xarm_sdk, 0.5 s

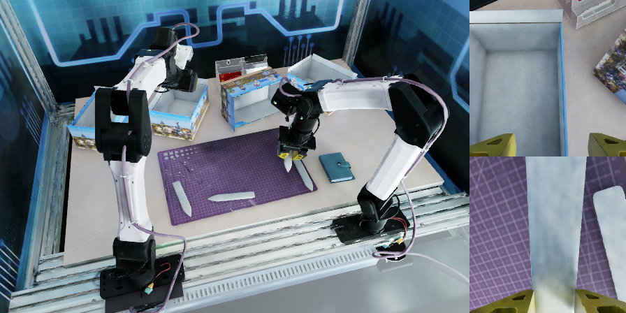R 238 -149 74, 14 13 -98, -29 -94 -16, 22. L 492 112 200, 60 -32 -74, -47 -88 0, 42. Camera -438 176 856, 67 -16 -73, -24 -97 -1
right.set_servo_cartesian([237.8, -148.8, 74.2, -170.5, -5.6, -17.8])
right.set_gripper_position(198)
left.set_servo_cartesian([491.7, 112.1, 200.1, -179.8, -42.7, -28.1])
left.set_gripper_position(381)

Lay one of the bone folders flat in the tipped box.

right.set_servo_cartesian([297.4, -141.8, 67.6, -153.0, -9.2, -40.0])
right.set_gripper_position(141)
left.set_servo_cartesian([491.6, 112.0, 199.8, -179.8, -42.5, -28.1])
left.set_gripper_position(388)
